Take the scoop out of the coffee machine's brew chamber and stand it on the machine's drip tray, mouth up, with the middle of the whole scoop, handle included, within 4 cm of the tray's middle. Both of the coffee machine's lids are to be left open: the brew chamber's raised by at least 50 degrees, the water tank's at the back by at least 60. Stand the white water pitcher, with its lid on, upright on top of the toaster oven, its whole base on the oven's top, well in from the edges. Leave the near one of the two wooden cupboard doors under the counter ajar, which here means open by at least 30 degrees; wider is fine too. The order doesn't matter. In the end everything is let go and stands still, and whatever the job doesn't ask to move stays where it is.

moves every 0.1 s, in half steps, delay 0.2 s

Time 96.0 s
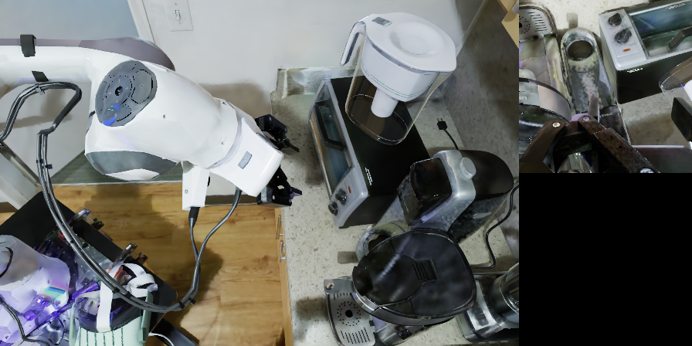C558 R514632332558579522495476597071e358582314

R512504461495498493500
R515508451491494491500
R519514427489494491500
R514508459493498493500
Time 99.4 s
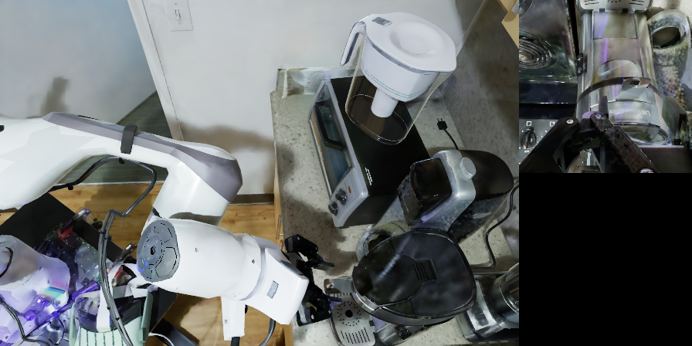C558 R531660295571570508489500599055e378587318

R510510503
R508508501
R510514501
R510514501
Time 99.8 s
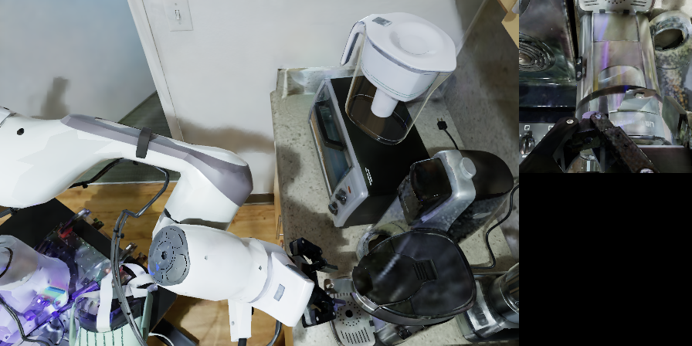C558 R533664295571570508489500599055e382588320

R508510501
R508510499
R508508499
R506504501498500500460
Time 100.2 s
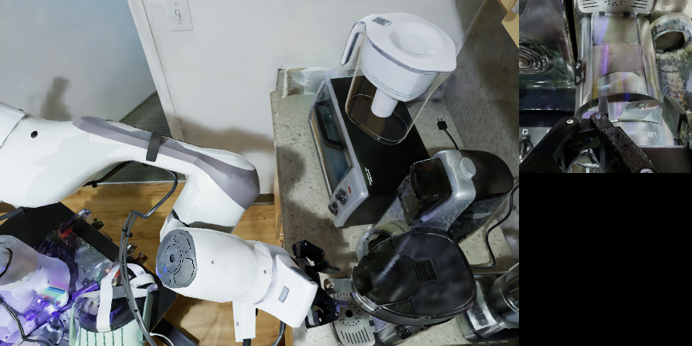C558 R534666295571570508489500599055e384589320

R502500500498500500460
R500498500500500500460
R500498500500500500460
R500498500500500500469
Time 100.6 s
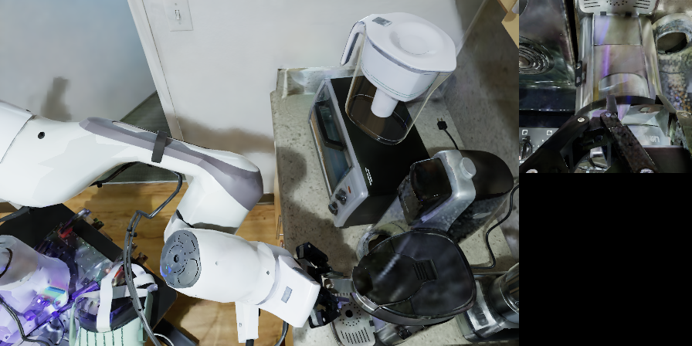C558 R535667295571570508489501599028e385589321

R500500500500500500476
R500500500500500500476
R500500500500500500476
hold
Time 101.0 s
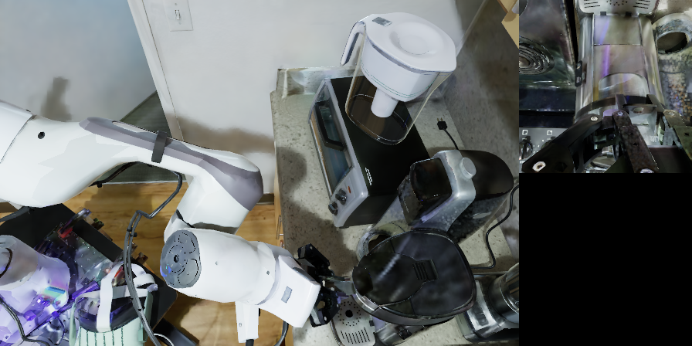C558 R535667295571570508489501599024e384589320

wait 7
R500482500
R500466500
R498454500
R500456500
R500458500
R502458500
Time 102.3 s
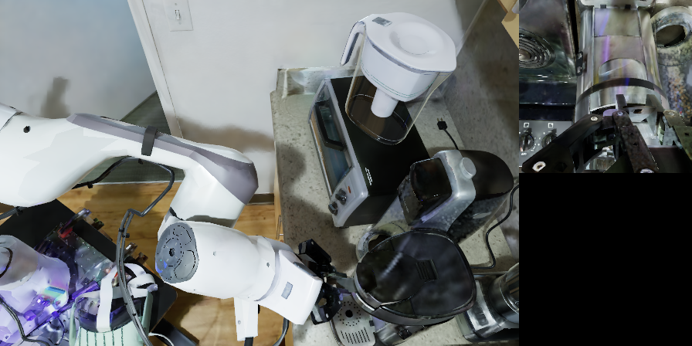C558 R535658295571570508489501599024e381588319

R500456500
R502454500
R502458502
R504460500
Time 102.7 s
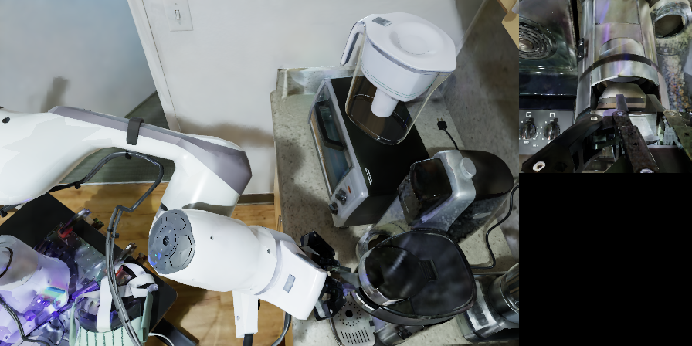C558 R535650295571570508489501599024e379587318

R506462501
R508464501500500502490
R510466501499500506490
R512468501499500506490
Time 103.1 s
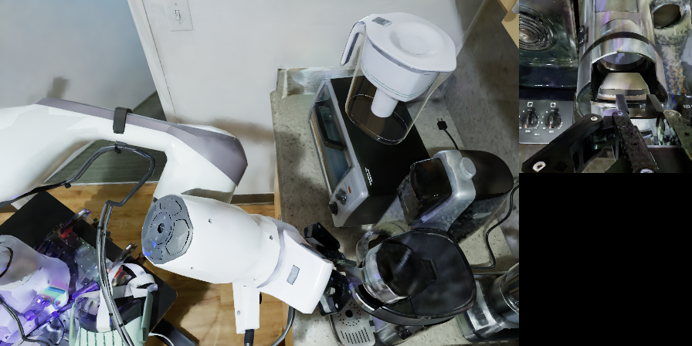C558 R536643295570571508489501599024e378586318

R518470502499500506490
R518472502499500506490
R520472502499500508490
R520472500499500508490
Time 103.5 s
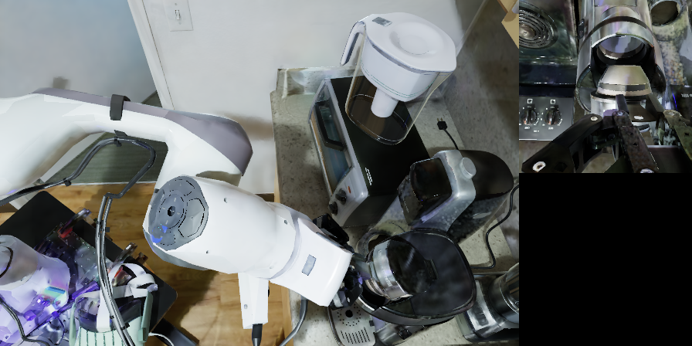C558 R539636296566574508488500599024e381588319

R520474500499500506490
R520476502499500506490
R520478502499500506490
R522476502499500506490
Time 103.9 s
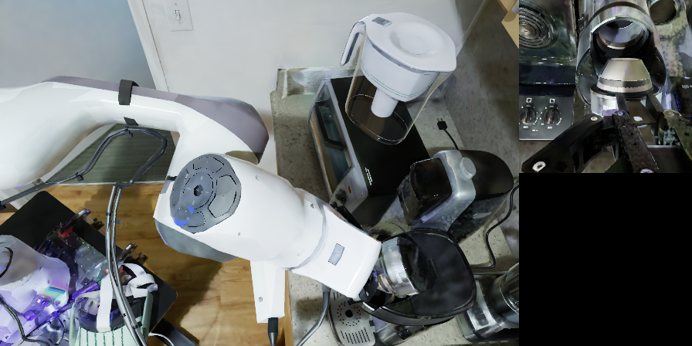C558 R542632296563577507488500599024e385590320

R522478502497500506490
R522478502499500506490
R522478502499500506490
R522478502499500506490
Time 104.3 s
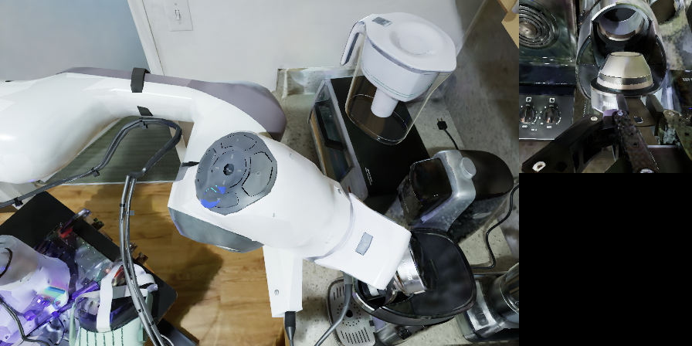C558 R546627296559581506489500599024e392593321

R516486504
R508494503
hold
hold
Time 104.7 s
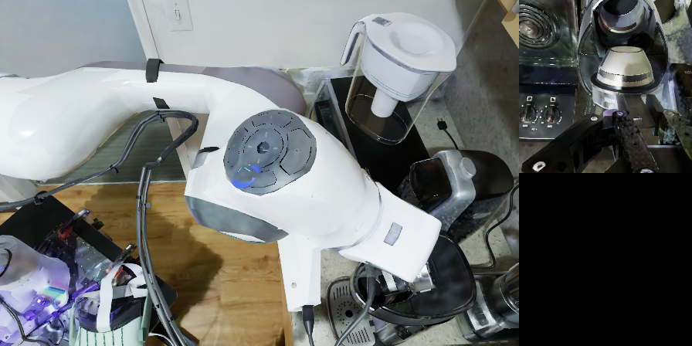C558 R548625296557582506489500599024e397596321

hold
hold
hold
hold
hold
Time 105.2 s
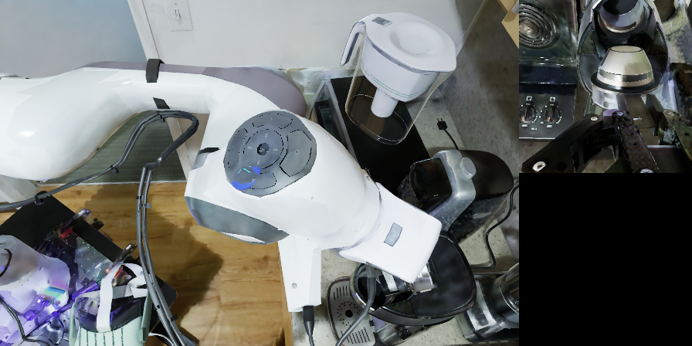C558 R548625297557582506489500599024e394595321

R478514502
R454530502
R432536498
R430532493500500496490
R454520494
R452522495498500496490
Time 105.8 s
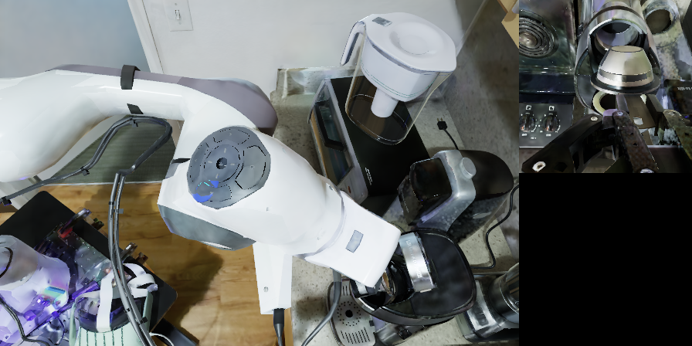C558 R536631296558581507489500599024e382589319

R446520495498500496490
R434522494501500494490
R437526490501500494490
R442534492501502494490
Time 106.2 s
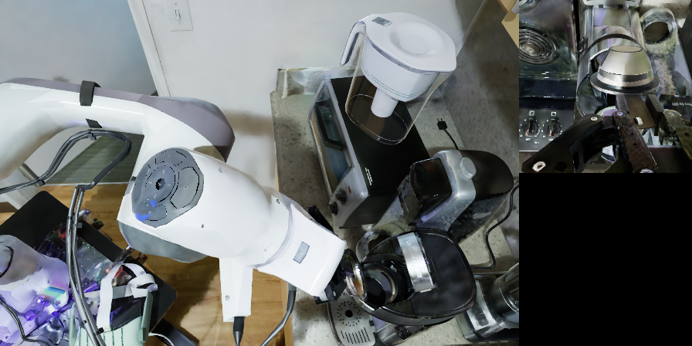C558 R526635295561579507488500599024e371585314

R452534497
R460542496499500494490
R469552493499500492490
R476554496501500494490
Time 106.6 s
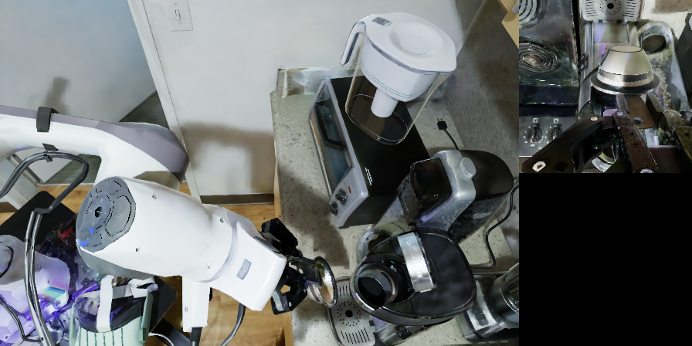C558 R516642294564576507488500599024e359583309

R486554499501500494490
R498554500501500494490
R498572500501500494490
R500574498501500494490
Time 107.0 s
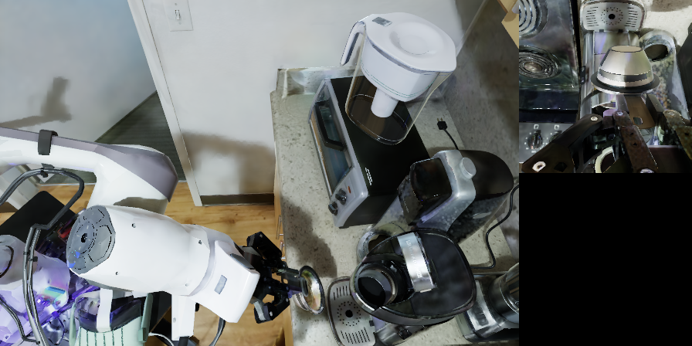C558 R512656294568573507489500599024e359583308

R504566498501500492490
R504568498501500492490
R504544500
R506534499
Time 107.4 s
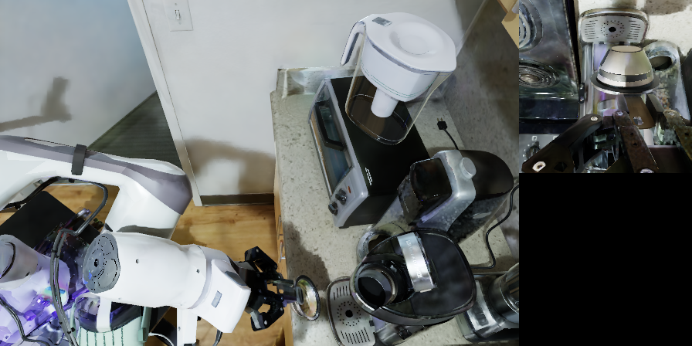C558 R511670293571570508489500599024e363583309

R506520499500500496490
R504540498
R506526503
R506540499501498494490
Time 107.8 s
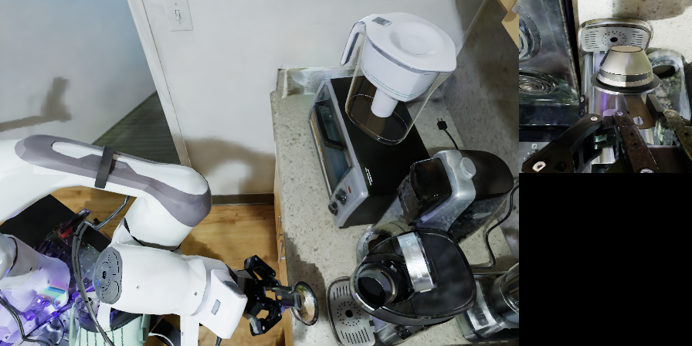C558 R511677294572569507489500599024e369584314

R506526501503498494490
R512546499501498492490
R520556502501500492490
R522560502501500492490
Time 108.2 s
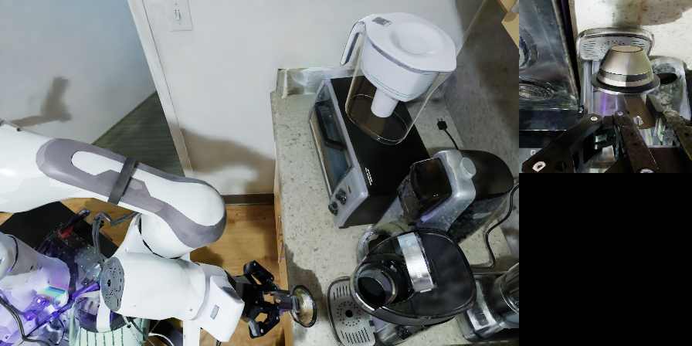C558 R512685293574567508489500599024e376586322

R536548503501500492490
R552538507501500492490
R566534506501498492490
R573526509501498494490
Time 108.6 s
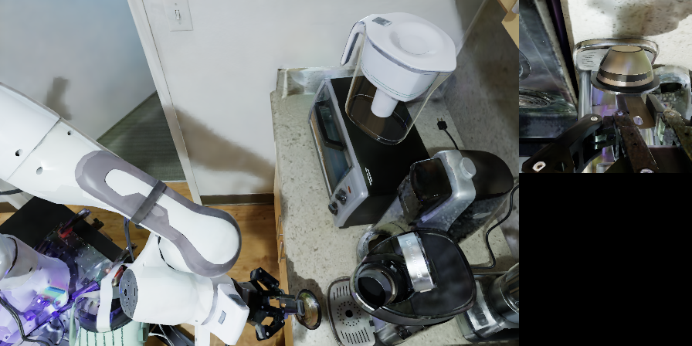C558 R519698294577563508489500599024e389593334

R552504503
R552502503501500494490
R561506510503500494490
R560510506
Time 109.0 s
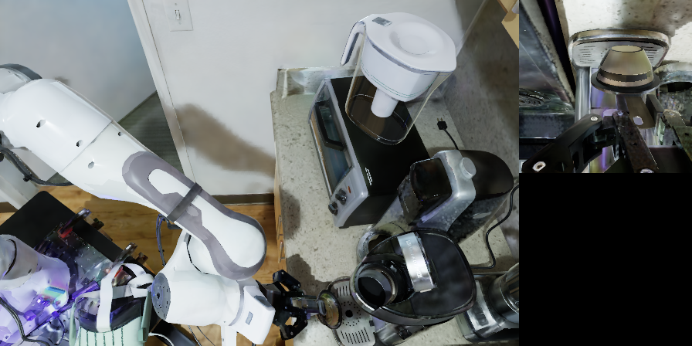C558 R528701295579561509489500599024e398601340

R550514507500500498490
R548504507
R550506503
R542516504
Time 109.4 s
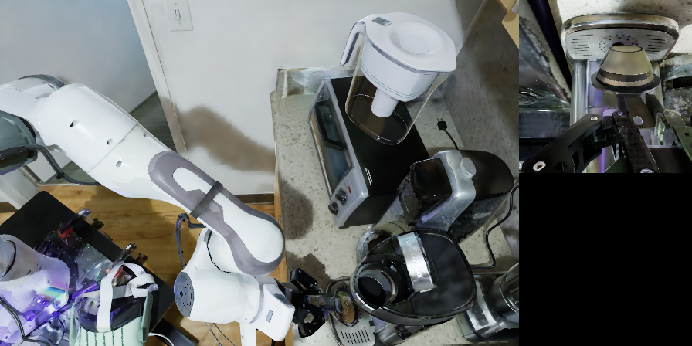C558 R540703297580559508489501599024e405608343

R524516504
R514512503
R498514500
R488516501
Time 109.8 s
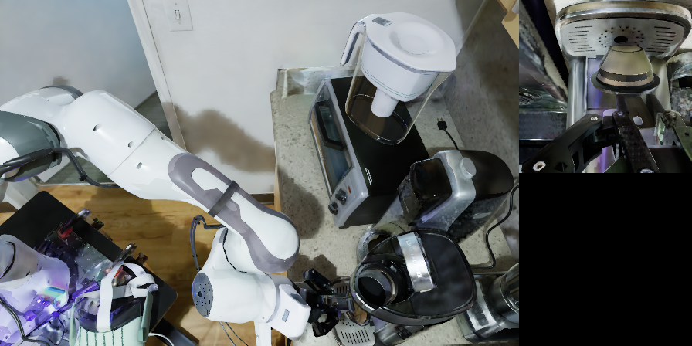C558 R544706297580559508489500599024e409612344

R482522500
R480522502
R484522502
R484522502
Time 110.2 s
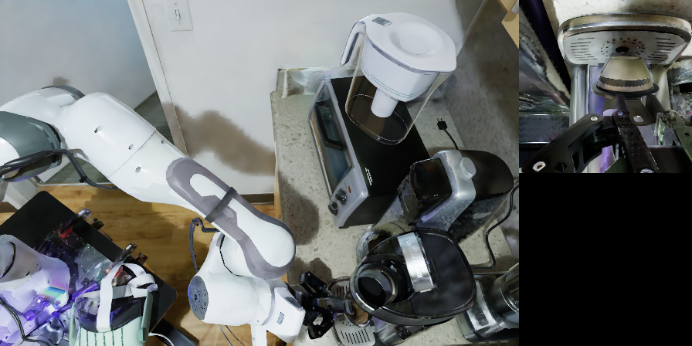C558 R540710296580559508490500599024e409612344

R488522503
R490524501
R496524502
R498524502
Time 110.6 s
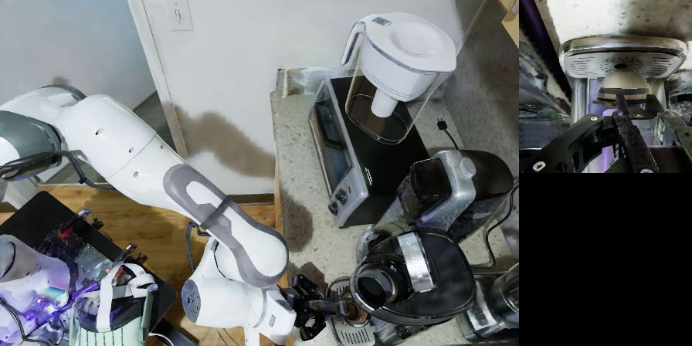C558 R538713296580559508489500599024e409612344

R502518502
R502514502
R502514502
R502514502
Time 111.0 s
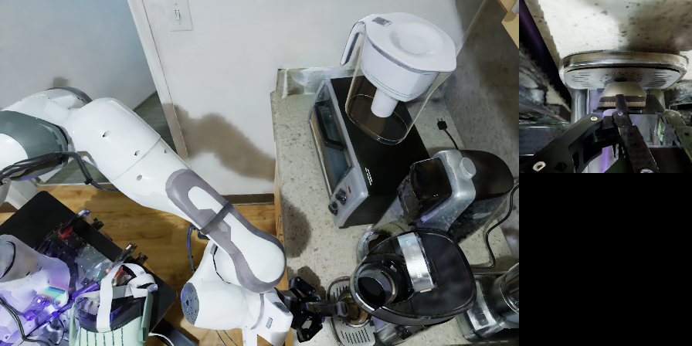C558 R537717296580559508489500599024e410614345

R502516502
R502516502
R504512502
R504506502
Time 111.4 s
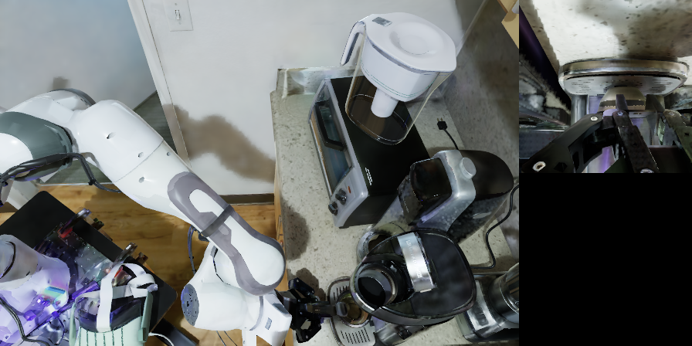C558 R537720296580559508489500599024e411615346

R504500502
R504500502
R504500502
R504500502
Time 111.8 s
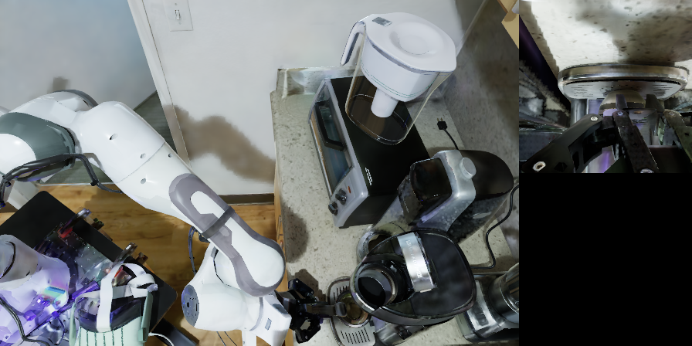C558 R537720296580559509489500599024e411615346

hold
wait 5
R500500500500500498526
R500500500500500498526
R500500500500500500526
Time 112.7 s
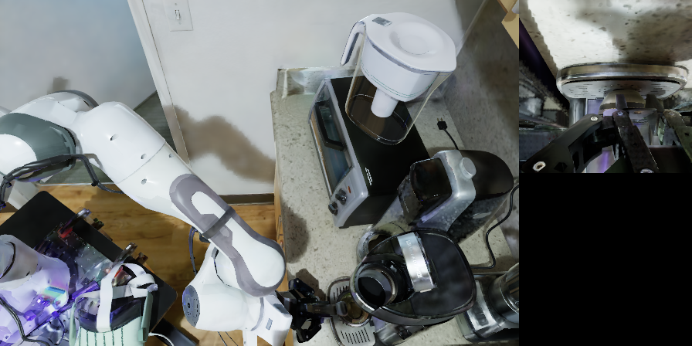C558 R537720297581558509489500599028e411616346

R498500500500500500517
R500500500500500500508
hold
hold
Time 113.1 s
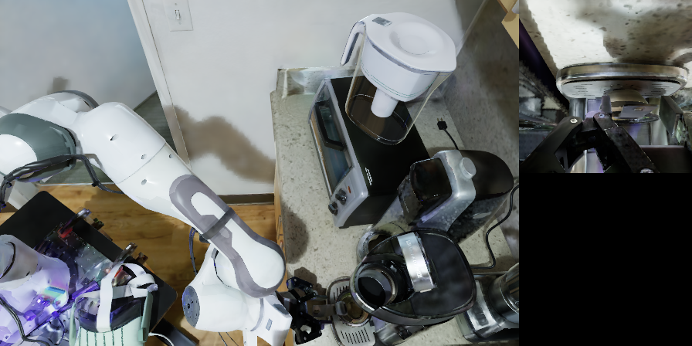C558 R537720296581558509489500599050e410614345

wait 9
R478478498
R458458494
R446442495
R450444495
R458446498
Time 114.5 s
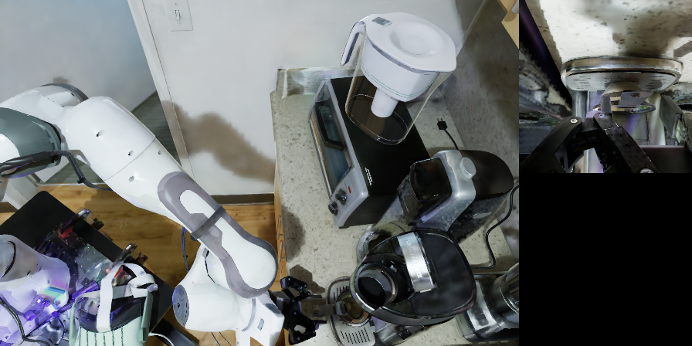C558 R530712295581558509489500599050e404607343

R460442498
R468420497499500506514
R474406496499500510514
R484394496499500512522
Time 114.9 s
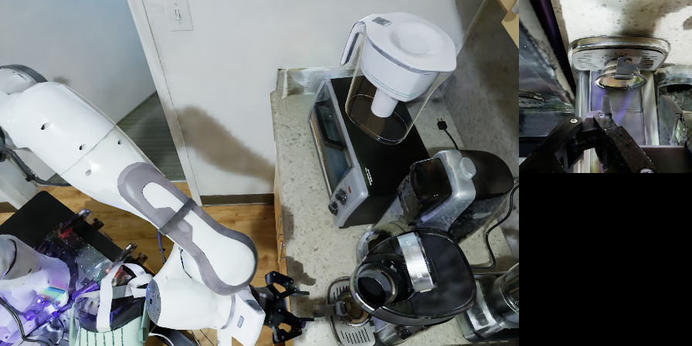C558 R523697294580560509489500599058e392596336

R486400497499500510512
R490404495499500510523
R494410495499500510514
R496444498499500508512
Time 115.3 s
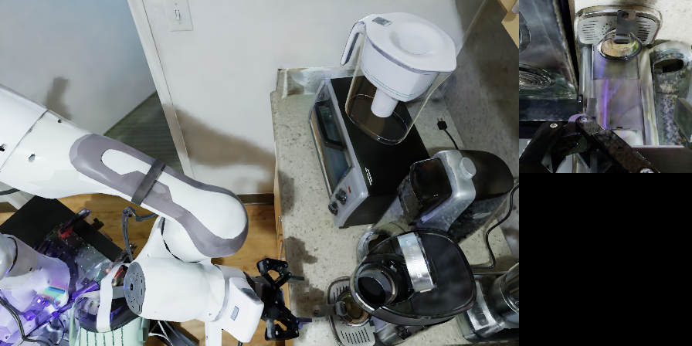C558 R521678293576564509489500599076e381588327

R500444500
R502456498
R508434501
R501456494
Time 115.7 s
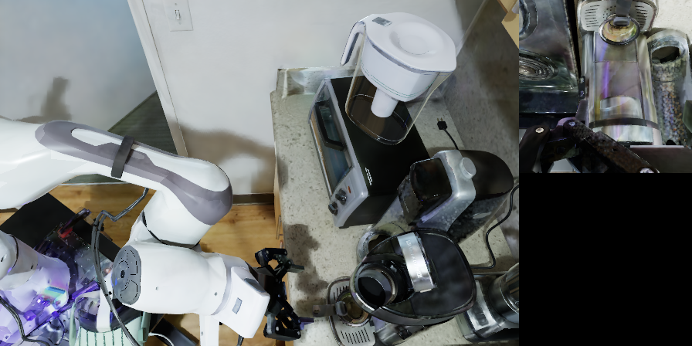C558 R521664293574567509488500599088e372585316

R512428499
R520412502
R538406504500500502500
R546418504500500504500
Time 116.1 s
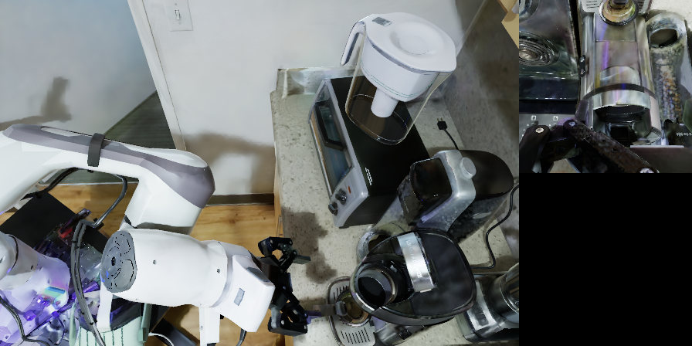C558 R524650293574567509488500599088e369584313

R564436506497502506500
R572444507497502508500
R546468502
R514484497
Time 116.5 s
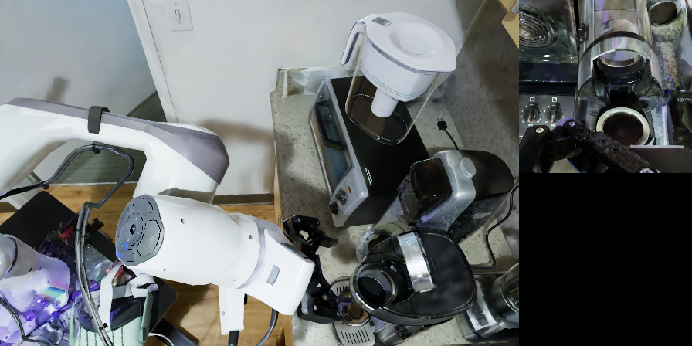C558 R536638296571570508489500599088e374585318

R493496493
R496494496
R502496500
R502496498
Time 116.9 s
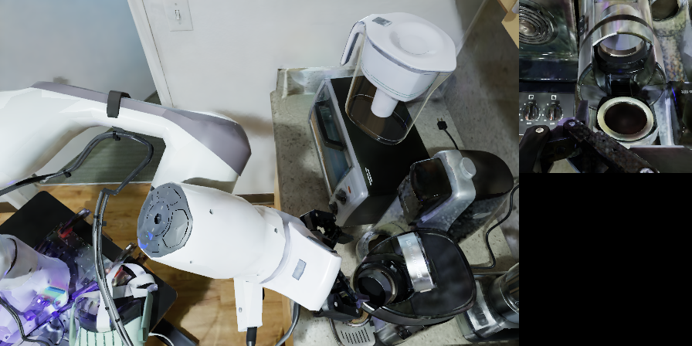C558 R536637295570570508489500599088e378587322

R500496498
hold
hold
hold
